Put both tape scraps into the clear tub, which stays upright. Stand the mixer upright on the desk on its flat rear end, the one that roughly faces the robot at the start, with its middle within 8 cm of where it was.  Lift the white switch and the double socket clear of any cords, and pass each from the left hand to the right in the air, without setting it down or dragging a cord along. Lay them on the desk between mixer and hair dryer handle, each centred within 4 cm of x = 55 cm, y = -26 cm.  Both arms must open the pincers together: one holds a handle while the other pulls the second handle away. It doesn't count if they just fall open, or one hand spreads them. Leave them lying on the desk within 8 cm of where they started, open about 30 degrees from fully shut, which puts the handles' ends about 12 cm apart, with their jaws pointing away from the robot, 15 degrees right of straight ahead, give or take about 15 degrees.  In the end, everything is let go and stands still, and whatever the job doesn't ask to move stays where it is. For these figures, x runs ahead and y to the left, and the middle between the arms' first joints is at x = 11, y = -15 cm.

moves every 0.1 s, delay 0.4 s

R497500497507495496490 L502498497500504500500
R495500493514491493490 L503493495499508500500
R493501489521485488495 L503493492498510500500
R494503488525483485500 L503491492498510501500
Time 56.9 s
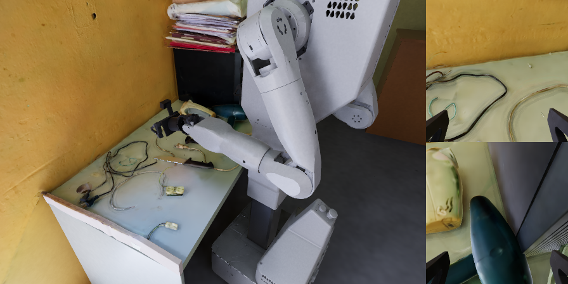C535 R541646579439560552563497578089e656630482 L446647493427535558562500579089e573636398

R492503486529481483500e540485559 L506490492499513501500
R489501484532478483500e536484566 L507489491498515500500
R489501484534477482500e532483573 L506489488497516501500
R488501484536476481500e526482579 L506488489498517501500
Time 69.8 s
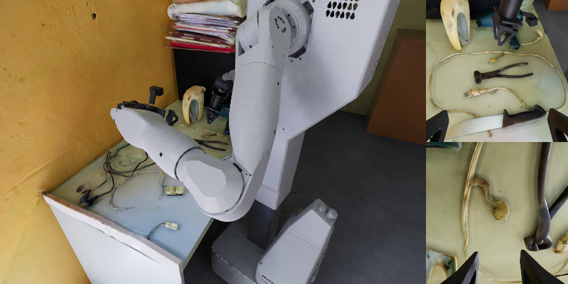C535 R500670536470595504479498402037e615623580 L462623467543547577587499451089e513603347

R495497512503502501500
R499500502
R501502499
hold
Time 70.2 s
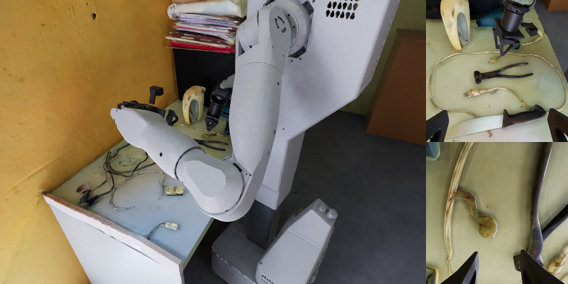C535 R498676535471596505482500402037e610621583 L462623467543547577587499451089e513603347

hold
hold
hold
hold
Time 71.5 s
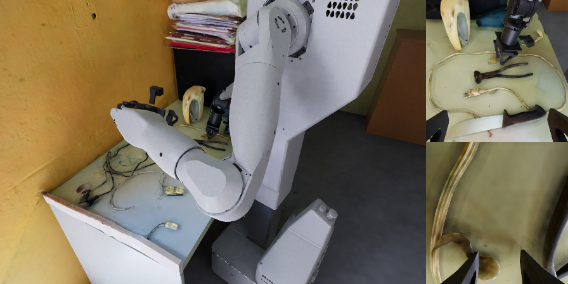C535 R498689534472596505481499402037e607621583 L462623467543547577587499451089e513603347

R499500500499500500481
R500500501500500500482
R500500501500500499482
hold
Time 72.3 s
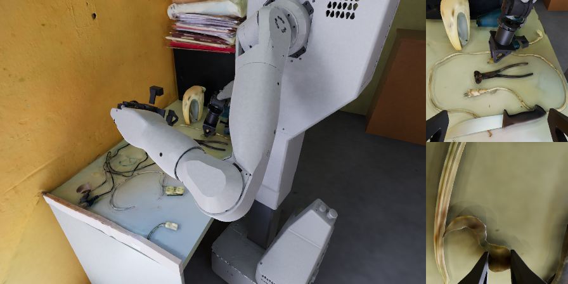C535 R496690535471596506481500402019e605619585 L462623467543547577587499451089e513603347

R501467500
R512455509500502501490
R523452521500505501490e520471529
R543465537500508498490e538463533
R552473547501510497490
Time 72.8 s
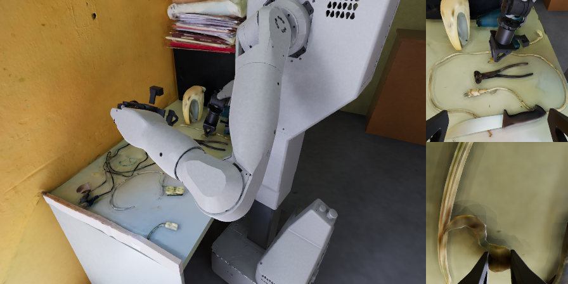C535 R497686534473596505481500402019e606617587 L462623467543547577587499451089e513603347

R556475552502512498490
R565478547500512497490e565454521
R569478547499512496490e569448518
R571476554499513496490e572440515
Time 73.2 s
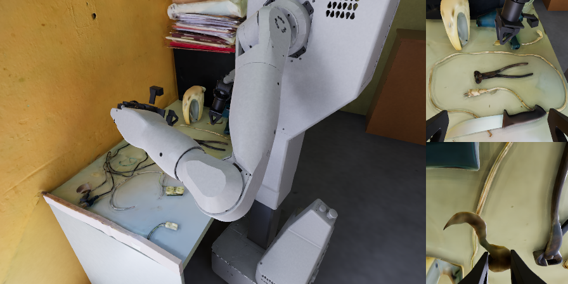C535 R508670545473596507472500404019e615608595 L462623467543547577587499451089e513603347

R569477558500514496490e571437511
R557483547500512497490e558447507
R558486547500512496490e557445504
R546489537500510497490e544455501
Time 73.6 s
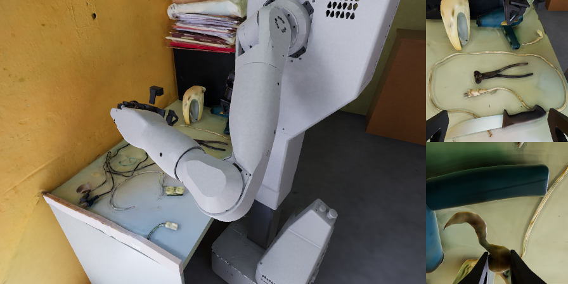C535 R525665558478597509462500408019e633595600 L462623467543547577587499451089e513603347

R547493541499512497490e542454499
R533497529499509498490
R536500533498511497490
R522500521498508498490
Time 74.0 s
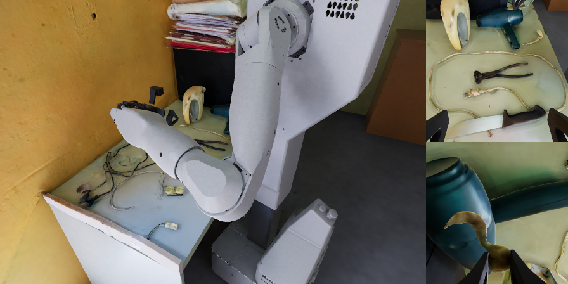C535 R541660572482598511450501413019e648581602 L462623467543547577587499451089e513603347

R530503533498510497490
R538507547498514496490
R541509549497515496490
R541508549499514495490
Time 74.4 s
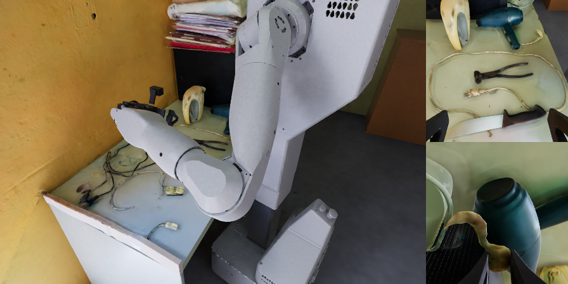C535 R554660582486599509440499420019e660568601 L462623467543547577587499451089e513603347

R527505532499510498490
R518503521499506499490
R508501508499503500490
R503500502
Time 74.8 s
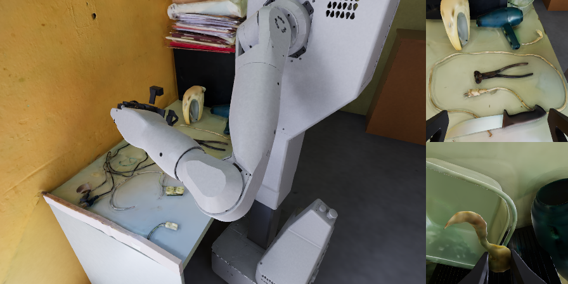C535 R568663600493599508426500433019e666558600 L462623467543547577587499451089e513603347

hold
R499500498
hold
hold
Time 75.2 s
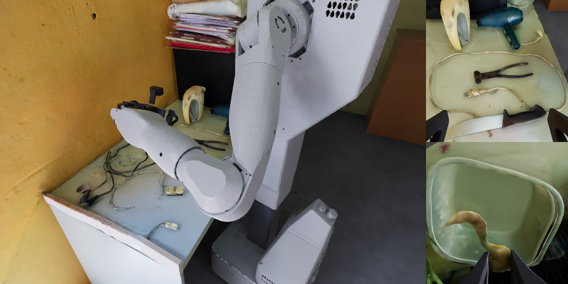C535 R572664605494600507422500437019e668555599 L462623467543547577587499451089e513603347

hold
R498514507500503500490
R496529515500506500490
R496543513500505500490
R497548503
R498540497
R498531496
R498515499500499500514
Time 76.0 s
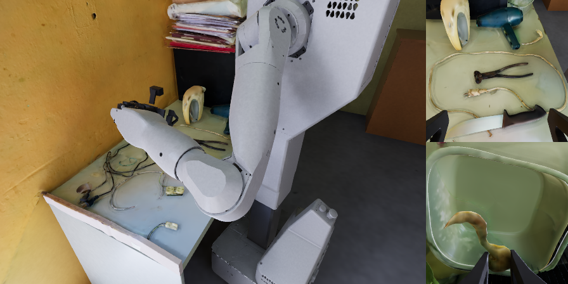C535 R572672610494599508419500442019e666559600 L462623467543547577587499451089e513603347

R499505502500499500513
R499499503501500500512
R499499503
R499499502
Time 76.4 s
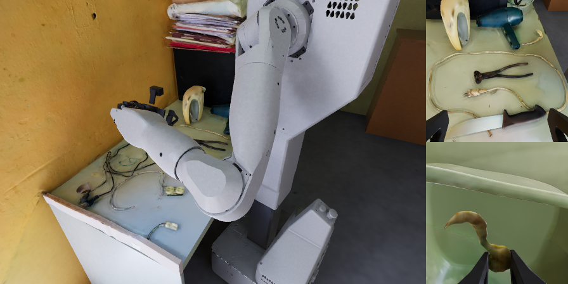C535 R571685608495600506419499441020e662567600 L462623467543547577587499451089e513603347

R499499502
R500499502
hold
hold
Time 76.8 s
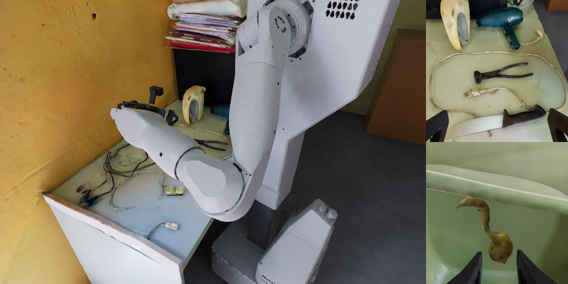C535 R571685608494600507419499441031e663566600 L462623467543547577587499451089e513603347

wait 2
R500481501
R500462500
R497446493500496500500
R495442488501493499500
R490465460503480497500
R485488436505469495500
R481504416503464494500
R479508408501463494500
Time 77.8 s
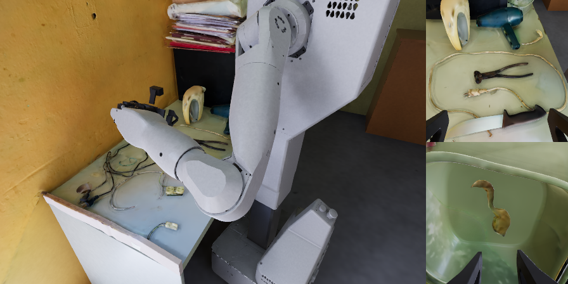C535 R571668607496600508422502438031e665562600 L462623467543547577587499451089e513603347

R479506415499465499500
R480505418495467503500
R485506417491469505500
R489506418489470506500e489532492
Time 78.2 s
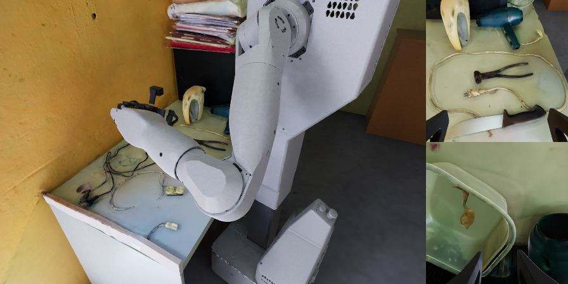C535 R566665582500599516458515410031e662567600 L462623467543547577587499451089e513603347

R490512434491476505500
R492519449493483503500
R495524472496491501500
R495525491498497500500e484510503
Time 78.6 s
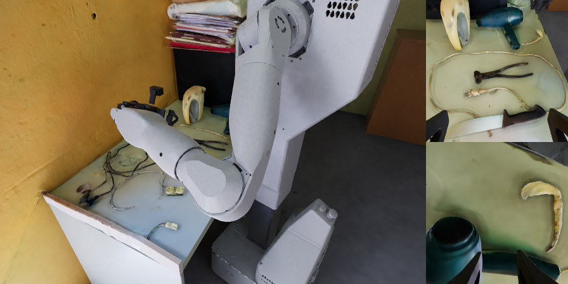C535 R559667553488599506500507400031e655581599 L462623467543547577587499451089e513603347

R497516500e488503505
R495506504
R493499504
R498499500
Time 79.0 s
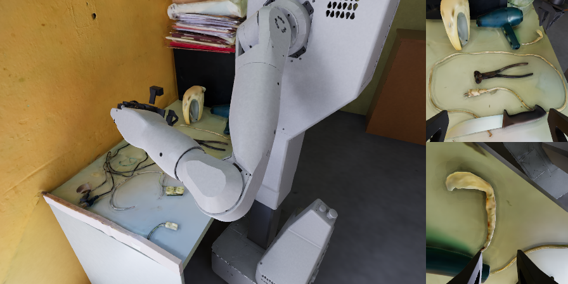C535 R557675538485599497516500401031e652589597 L462623467543547577587499451089e513603347

R500500498
R500500498
R500500498
R500500498
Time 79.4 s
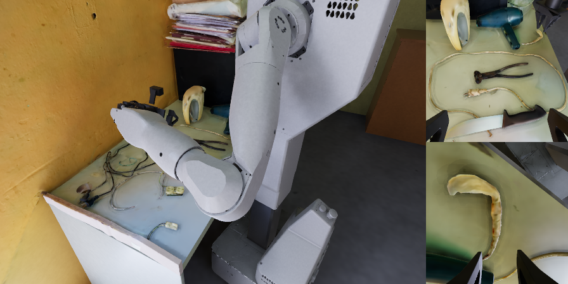C535 R556677540485599498516500401031e649589598 L462623467543547577587499451089e513603347

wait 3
R501515501
R503531503
R501533504
R500526502
R497516499e489504503
R497513499e489503504
R496506502501500500469
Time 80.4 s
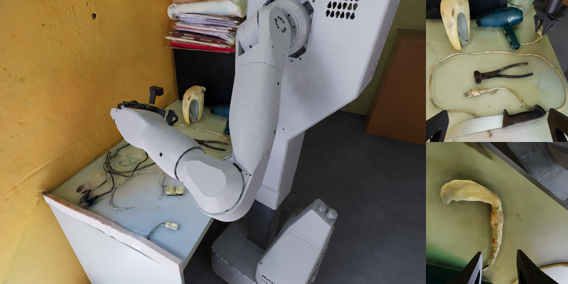C535 R556686541485599498516501401031e648591598 L462623467543547577587499451089e513603347

R492500507502501502469
R496499503501501501483
R500500501500500500488
R500500500500500500488
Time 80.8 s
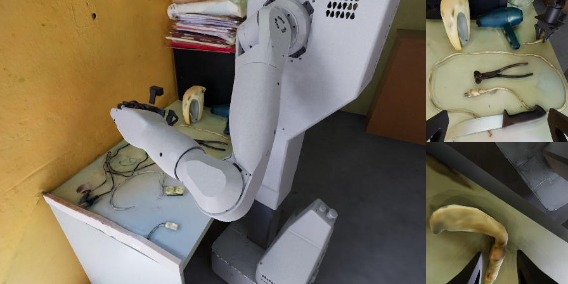C535 R557691539486599497516499401018e646593597 L462623467543547577587499451089e513603347

R500500501500500500488
hold
hold
hold
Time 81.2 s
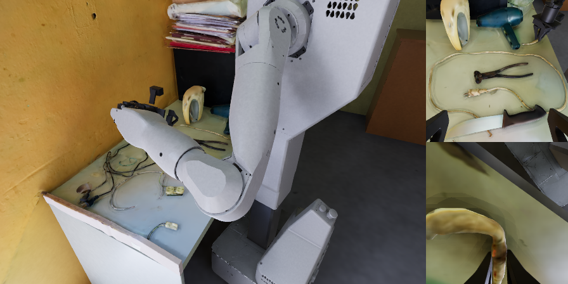C535 R556691540485599498516500401013e646592598 L462623467543547577587499451089e512603347

hold
R500482501 L499516494498507500463
R500464501 L500532488497515500463
R505451517504504504490 L496550480495523501476
R510451536509509508490 L492557476494528502500
R521459556513514511490 L487558473493530502500e438477515
R527465566515516512490e548437498 L484558471494532503500e440484523
R528472575511517507490e543436496 L476559462495536506500e446491528
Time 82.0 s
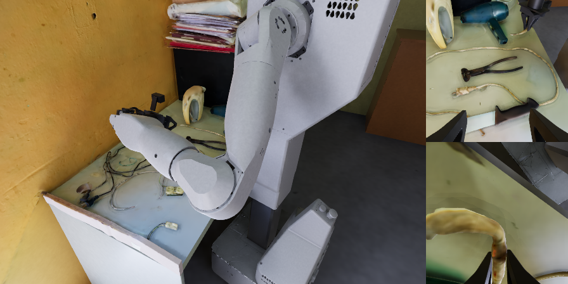C535 R555680540483598498515501401013e649587599 L464634463558548566576497435049e506601348

R530476581506518502490e539435494 L469564454498541509500e450498533
R529483587497517493490e529442495 L460568442500545512500e443485532
R528488592490516486490e519454497 L453571431501550515500e434470532
R522492593488515483490e510470499 L457568432501547515500e441469527
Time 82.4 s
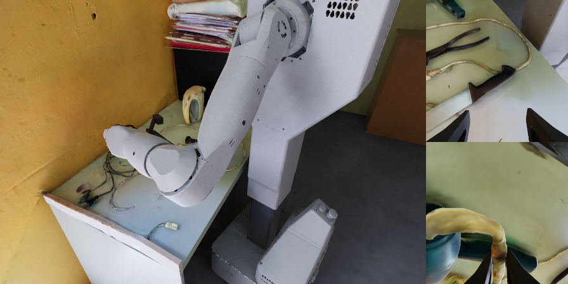C535 R561668559472595516497516401013e661571599 L463652456574552542553493415050e492598353

R518494588486515483490e503483501 L460566431501544515500e449471523
R513494572490512487490 L470561438501537513500e458473518
R507496552497508493490 L481555446500529511500e466475513
R504500514497502497490 L485541456500522508500e474480509
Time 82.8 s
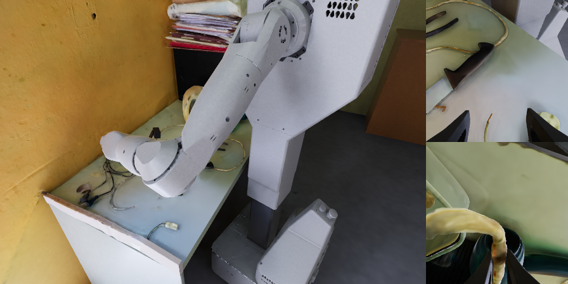C535 R571665581486599510484508402013e668557599 L460664449580555523530497405050e483596358

R503504496496500498490 L486526468500515506500e482484505
R499501498 L486511481500508504500e489489503
L488500496500502503500
L493496503
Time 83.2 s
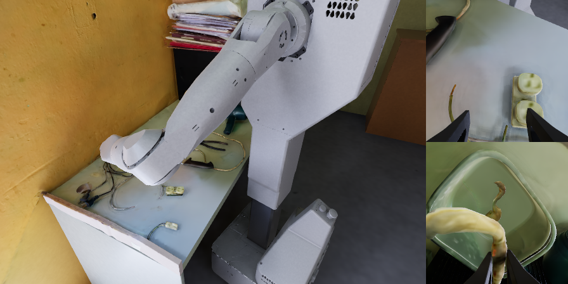C535 R575663603500600501472501404013e668554599 L458678438579561503505499400050e475592362

hold
hold
hold
hold
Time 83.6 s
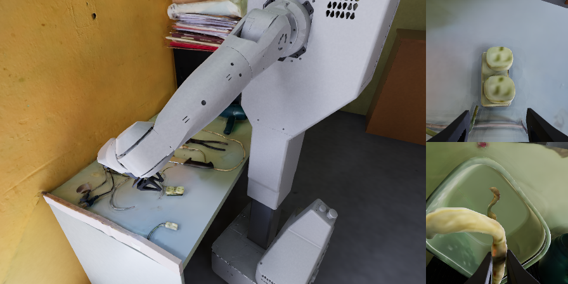C535 R574664602500600500472500404013e668554599 L453681433576565498498499400050e472590363

R498516501500496500490 L511509499500498499500
R497533502500492500490 L520518499500497499500
R498545502501495500490 L522519497
R500547498 L520515497e501498498
R500538498 L514510501e497496500
R500530500 L506505501
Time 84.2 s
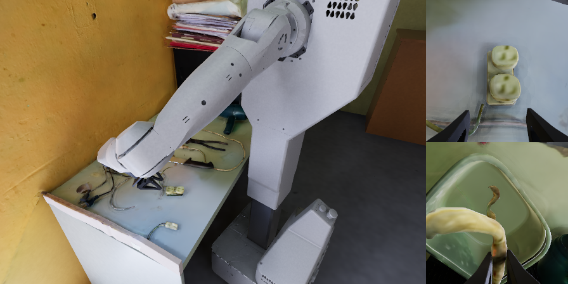C535 R573668604500600501478501402013e666557600 L455683434576565500500500400050e472590362

R499515500500500500515 L495499502501499502460
R499505501500500500515 L495498500500499502460
R500500501500500500513 L498499499500500501462
L499500500500501500469
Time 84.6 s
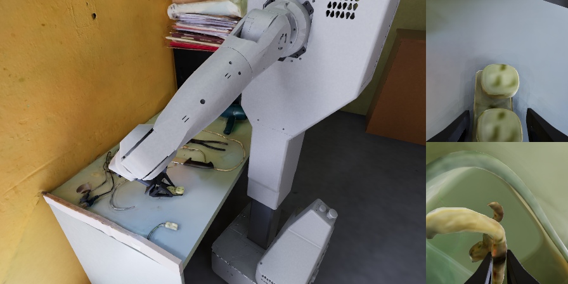C535 R574684603500600500479500402013e661564602 L464689433578563499500499400050e473590362

L499500500500500500469
L499500500500500500469
hold
hold
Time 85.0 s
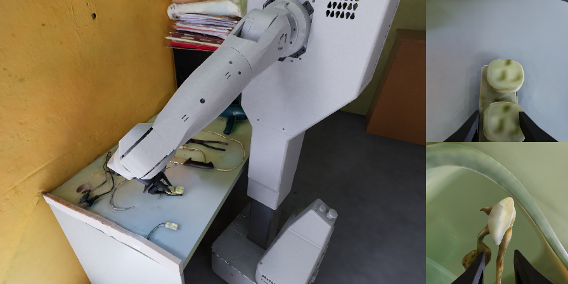C535 R573685602500600500479500402026e660566602 L463689433577564500501499400033e473590362

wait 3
R500482500 L500487500
R500464500 L500474501
R501450496499502501500 L503469510501499501490
R498445497499504502500 L505471517501499502490
R497462486493516504534 L513478530503498502490
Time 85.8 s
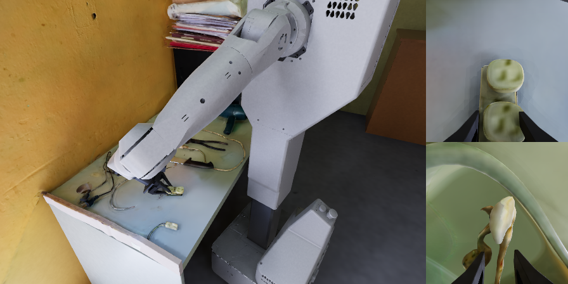C535 R573684602500600500479500402026e661564602 L463688433577564500501500400033e472588361

R495479477488527507534 L519482540505497501490
R494492472486532508521 L522487546505497502490
R496498467486531507500 L523490550505497502490
R495499465485530507500 L524491554506497502490
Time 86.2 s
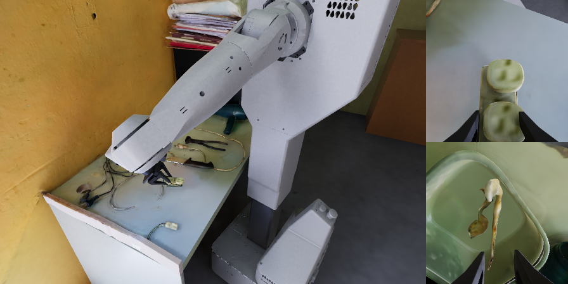C535 R572665599497600495470495405039e667556600 L465677439576565503503501400033e471584359

R495499467485530507500 L524491555507497502490
R491498467486531508500 L524491554506497502490
R489497466486531508500 L524490553506497502490
R485495463485530507500 L524489554506497502490
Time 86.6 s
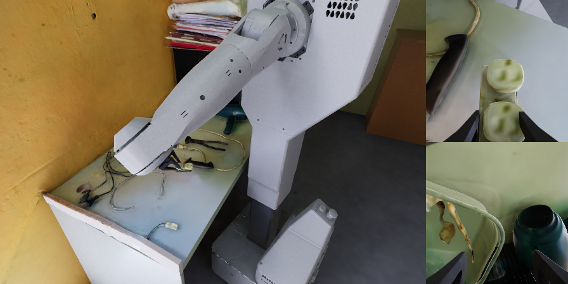C535 R568663587479596481434471430059e671552598 L474673457574567510508507401033e472588362

R483494463484530507500 L524487554507497502490
R478493463484531506500 L524487554507496502490
R477493462484531504500 L525487553506496502490
R471491459483530504500 L525486553506496502490
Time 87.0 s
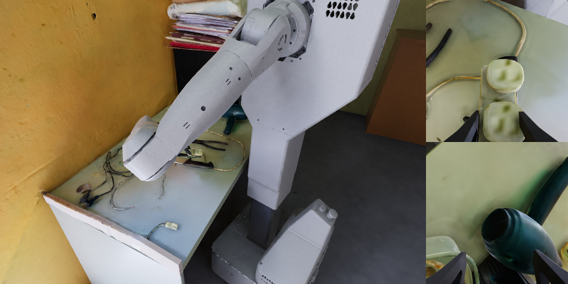C535 R563662575458588476417452472059e673551596 L483670477571568518512513402032e473598368

R468489457483529505500 L526485553507496502490
R466489457483529505500 L526485553507496502490
R464489455483529504500 L526485551506496502490
R464489455483528504500e477553500 L524485548506497502490
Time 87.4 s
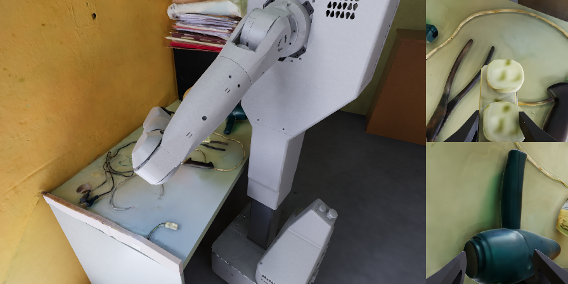C535 R553658562441579482420445522059e671555597 L492666496567569527517520404032e475608377

R477493466488516502500e486540496 L515489530505499501490
R476493466486523503500e483550491 L512490528504498501490e509516520
R476496463484528501500e479560487 L512493528503497501490e509516520
R471495453482528502500e473572482 L515491532504497501490
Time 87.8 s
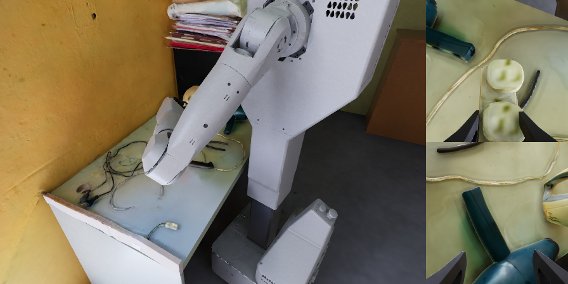C535 R539653548430571492440448561059e664567599 L501661515564569535522528406032e478617387

R474493455484521503500e475564481 L517491527504499500490
R480495466488517502500e480552481 L510493521503499501490
R490499478492509501500e489530487 L504494513
R498500486496501500500 L500497506
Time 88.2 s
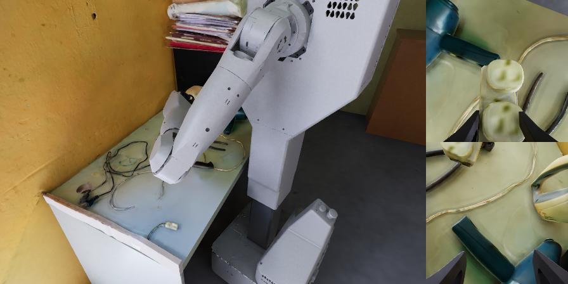C535 R530651541426568503462455581059e658581597 L506658525562568540524532408032e480622394

R502501497 L499499502
hold
hold
hold
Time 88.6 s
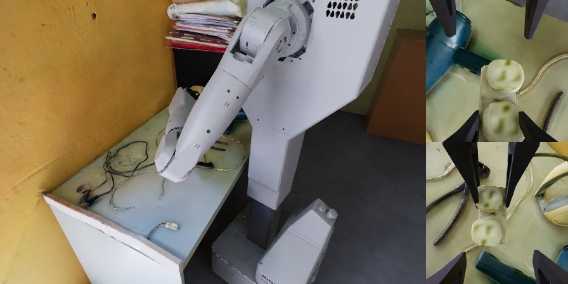C535 R525649532426567506475465590059e652596592 L509657530561567542524534409032e482625399

hold
hold
hold
hold
R492507500
